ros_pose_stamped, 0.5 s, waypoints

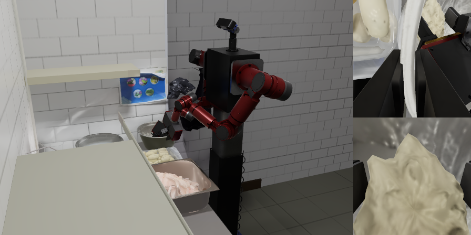R 438 -113 29, 61 9 -79, 27 -96 10, 74. L 387 3 128, 6 -52 -85, 10 -85 52, 7. Camera 950 1674 891, -32 -88 -34, -94 35 0
right_pose: {position: {x: 0.4384, y: -0.1126, z: 0.0285}, orientation: {x: 0.934, y: 0.145, z: 0.328, w: 0.004}}
right_gripper: {position: 0.0736}
left_pose: {position: {x: 0.3871, y: 0.0028, z: 0.1282}, orientation: {x: 0.961, y: 0.057, z: 0.016, w: 0.269}}
left_gripper: {position: 0.0073}

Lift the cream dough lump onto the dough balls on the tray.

right_pose: {position: {x: 0.4381, y: -0.1129, z: 0.0331}, orientation: {x: 0.934, y: 0.142, z: 0.327, w: 0.005}}
right_gripper: {position: 0.0707}
left_pose: {position: {x: 0.3874, y: 0.0033, z: 0.1281}, orientation: {x: 0.962, y: 0.057, z: 0.016, w: 0.268}}
left_gripper: {position: 0.0017}
